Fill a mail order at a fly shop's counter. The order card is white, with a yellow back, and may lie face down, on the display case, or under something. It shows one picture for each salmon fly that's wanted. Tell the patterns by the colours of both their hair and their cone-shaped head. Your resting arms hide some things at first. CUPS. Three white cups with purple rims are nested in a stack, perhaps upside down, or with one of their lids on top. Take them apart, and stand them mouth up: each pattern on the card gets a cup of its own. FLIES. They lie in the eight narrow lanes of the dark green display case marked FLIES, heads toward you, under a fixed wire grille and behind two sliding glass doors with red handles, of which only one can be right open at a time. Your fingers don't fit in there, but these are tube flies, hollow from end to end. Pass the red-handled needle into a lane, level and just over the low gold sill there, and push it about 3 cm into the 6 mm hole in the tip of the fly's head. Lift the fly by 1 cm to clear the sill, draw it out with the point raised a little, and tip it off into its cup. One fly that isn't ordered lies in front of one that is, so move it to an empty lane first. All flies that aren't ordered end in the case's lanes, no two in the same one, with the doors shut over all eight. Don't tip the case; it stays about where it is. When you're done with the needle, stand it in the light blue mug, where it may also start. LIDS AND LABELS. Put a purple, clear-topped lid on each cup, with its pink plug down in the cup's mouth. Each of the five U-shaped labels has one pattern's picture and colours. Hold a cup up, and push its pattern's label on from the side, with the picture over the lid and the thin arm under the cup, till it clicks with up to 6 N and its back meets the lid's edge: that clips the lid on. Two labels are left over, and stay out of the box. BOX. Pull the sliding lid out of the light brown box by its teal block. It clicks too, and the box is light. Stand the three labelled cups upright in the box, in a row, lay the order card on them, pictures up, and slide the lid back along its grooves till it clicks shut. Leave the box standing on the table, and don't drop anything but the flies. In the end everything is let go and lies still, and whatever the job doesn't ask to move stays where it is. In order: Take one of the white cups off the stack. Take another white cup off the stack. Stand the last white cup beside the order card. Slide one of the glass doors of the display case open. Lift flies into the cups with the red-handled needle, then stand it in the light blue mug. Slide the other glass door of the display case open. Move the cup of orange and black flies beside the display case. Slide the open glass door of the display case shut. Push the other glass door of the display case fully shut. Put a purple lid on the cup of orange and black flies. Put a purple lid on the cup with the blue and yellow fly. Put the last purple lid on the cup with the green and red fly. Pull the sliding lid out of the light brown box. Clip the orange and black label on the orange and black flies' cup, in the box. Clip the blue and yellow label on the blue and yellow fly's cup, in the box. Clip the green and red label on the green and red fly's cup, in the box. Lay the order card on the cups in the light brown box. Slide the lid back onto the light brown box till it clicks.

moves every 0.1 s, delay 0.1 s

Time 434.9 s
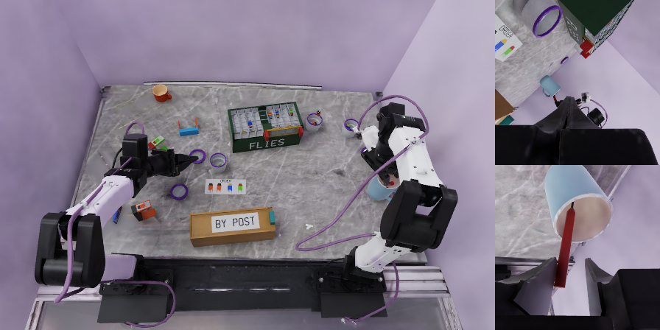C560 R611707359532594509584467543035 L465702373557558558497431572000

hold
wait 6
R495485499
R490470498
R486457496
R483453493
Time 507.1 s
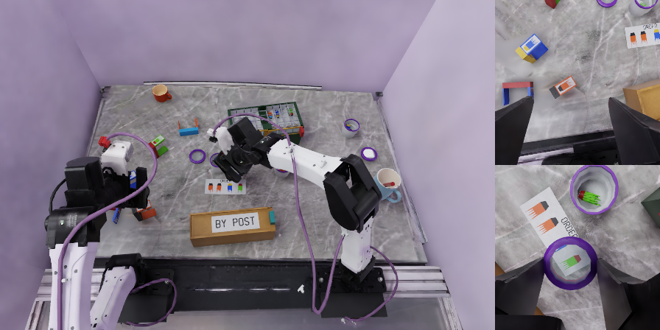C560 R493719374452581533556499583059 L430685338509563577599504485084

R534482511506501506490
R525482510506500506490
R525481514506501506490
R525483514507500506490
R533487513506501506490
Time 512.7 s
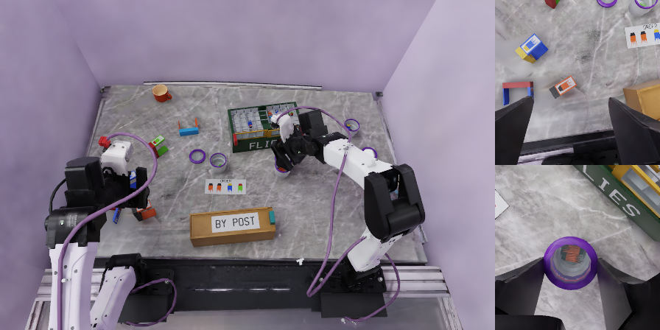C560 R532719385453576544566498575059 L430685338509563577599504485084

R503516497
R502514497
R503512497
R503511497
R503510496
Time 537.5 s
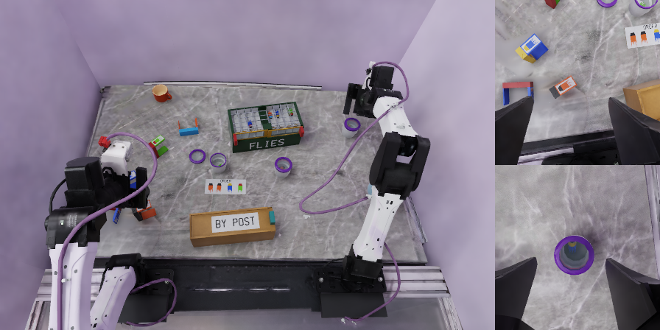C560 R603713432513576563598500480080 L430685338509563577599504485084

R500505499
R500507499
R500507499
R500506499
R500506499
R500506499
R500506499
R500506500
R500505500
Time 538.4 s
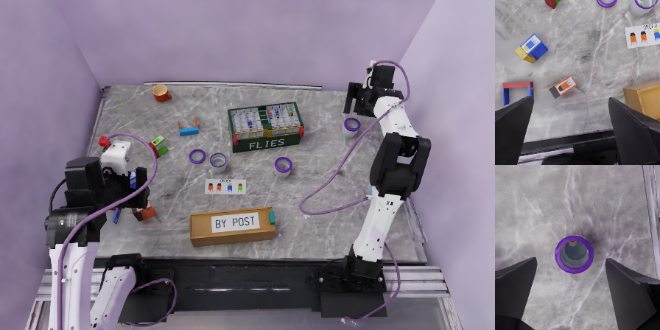C560 R603712432513576564598500480080 L430685338509563577599504485084

R500504501
R500504501
R500504501
R500504501
R500504501
R500504501 L507507511499506500500
R500503501 L513515522498512501500
R500503501 L521524536498519502500
L527531545498525502500
L531533551500528502500
R500498501 L532529555502530502500
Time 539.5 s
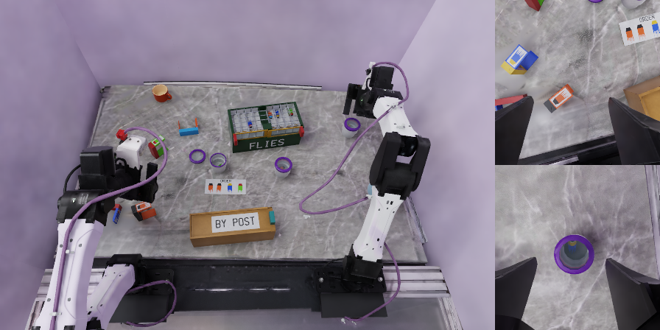C560 R603714432513577563598500480080 L435694348520570569595504468084

R500498501 L534528557503532502500
R500498501 L535528558504533501500
R500498501 L537525559505534501500
R500498501 L538520562507535500500
R501498501 L538516563508535499500
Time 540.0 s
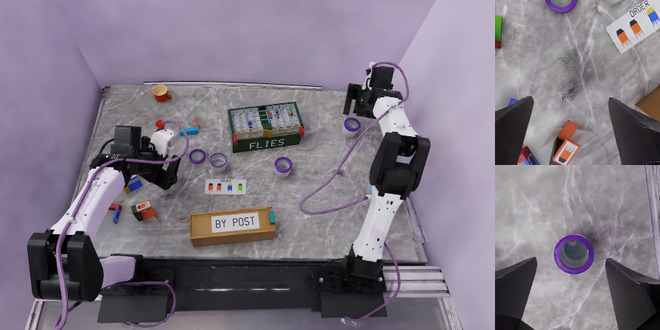C560 R603714432513577563598500480080 L443711365538576552580502440084

R500498501 L537517559507534499500
R500498500 L534516551505531499500
L532514544504529498500
L529511535503526498500
L525511526501523498500
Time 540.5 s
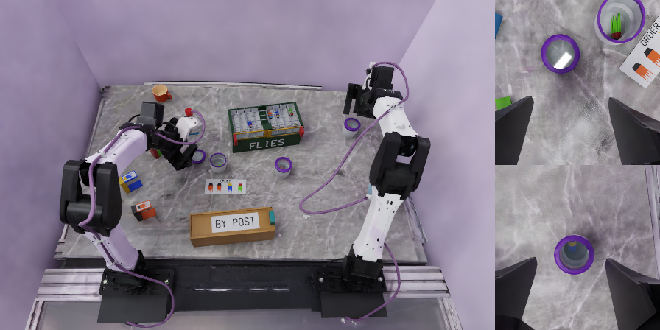C560 R603713432513577563598500480080 L454721390553576538553506415084

L522510516499520498500
L520510510498517498500
L517508505497514497500
L515506503497512497500
L512502498497510497500
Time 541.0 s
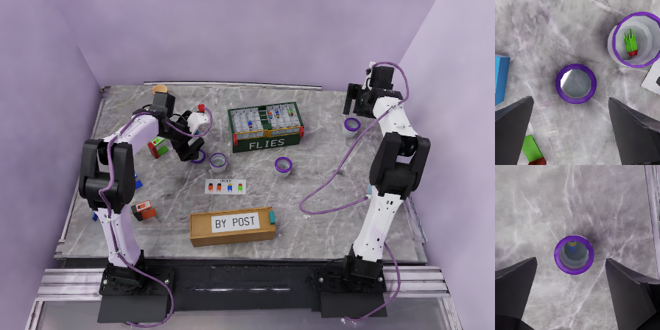C560 R603713432513576563598500480080 L459726398557577529538507408084

L510500495497507497500
L509498492497505496500
L509497492497504496500
L508497493497504496500
L508497493497504496500
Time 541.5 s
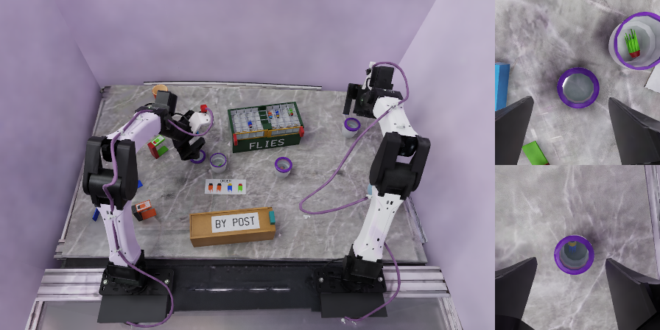C560 R603713432513576563598500480080 L459727399558577527535507407084

L507498495497503497500
L506499496498502497500
L503501497
L501501498
hold
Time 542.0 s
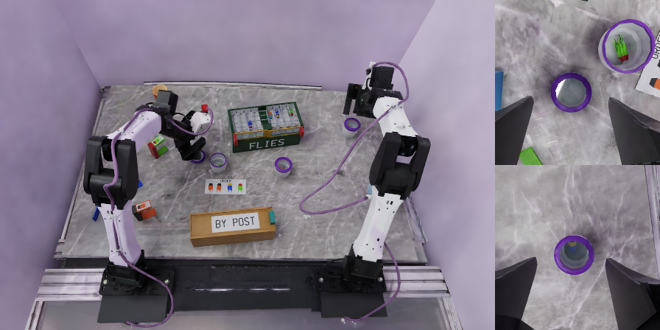C560 R603713432513577563598500480080 L461726397561575524532504405084

L499502500
L498502500
L498502500
L498501500
L498501500
L498501500
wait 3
L498512501
L497521502500499501500
L496528502
L497525502
L497519504
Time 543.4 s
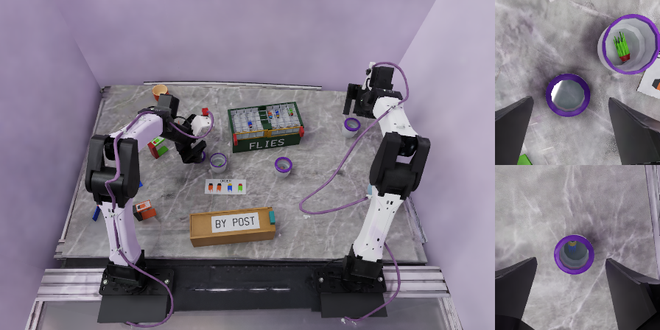C560 R603714432513577563598500480080 L461732396561576522532501405084

L497513506503499501500
L497512505503499501500
L497513504
L496514504
L496512503
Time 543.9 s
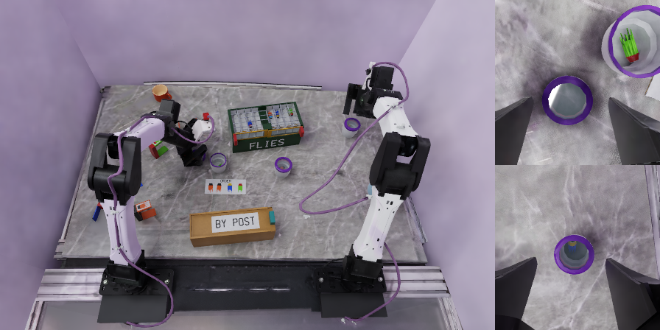C560 R603713432513577563598500480080 L462736397561576523532502405084

L496512503
L496511502
L496509503
L496507502
L496504502
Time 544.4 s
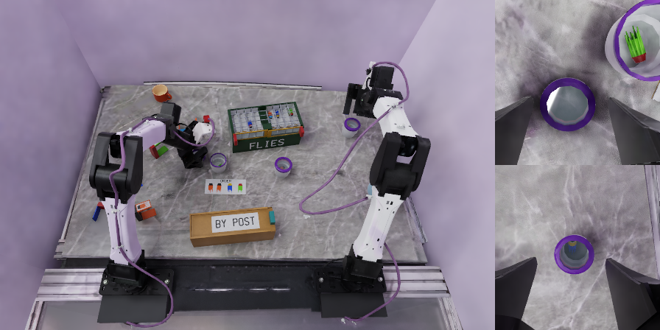C560 R603713432513576563598500480080 L462739397562575523532502405084

L496503502
L496503501
L496503501
L496503501
L496502501
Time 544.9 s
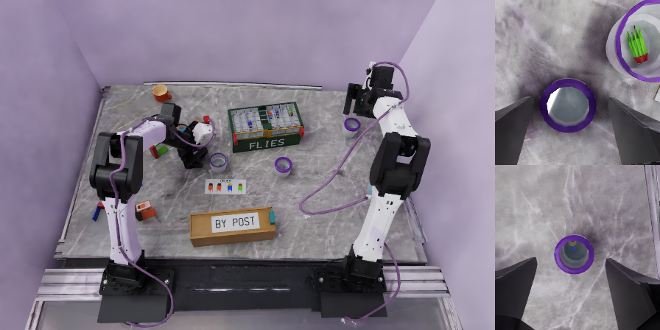C560 R603713432513576563598500480080 L462739397562575523532503405084

L497501502
L497501501
L498501500
hold
L499501499500499500460
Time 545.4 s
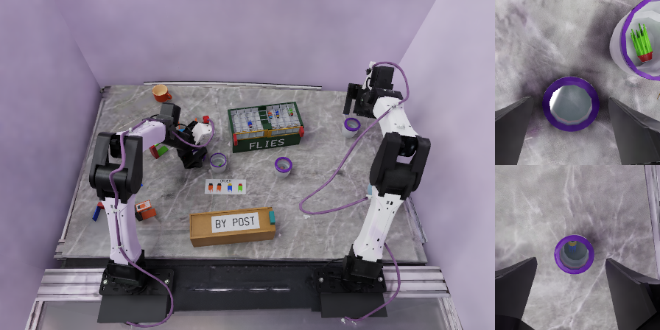C560 R603713432513576563598500480080 L461740398561576524533504406084

L499501499500499500460
L500501498499500500460
L500501498499500501460
L500501498499500501460
L500501498499500501460
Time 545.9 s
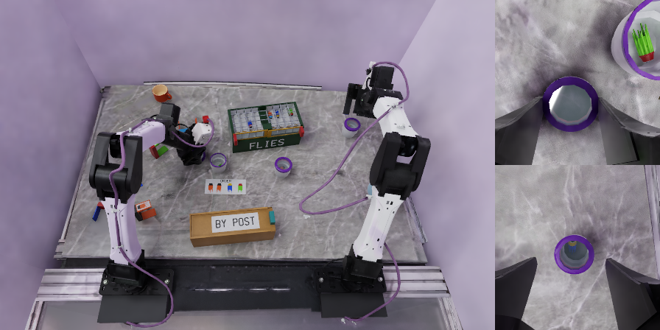C560 R603713432513576563598500480080 L461740398561575525533504406059

hold
hold
L500501498
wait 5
L499501499
hold
hold
hold
hold
L499488499
L499476499
L500460499
L502446501
L511434503505498496490
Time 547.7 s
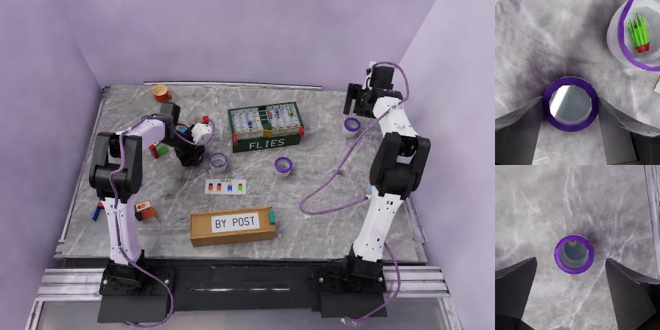C560 R603713432513576563598500480080 L459738395557580519534498406059

L518425505508495495490
L530438500508487495490
L540454496507482495490
L544470494507478494490
L540480496506477494490
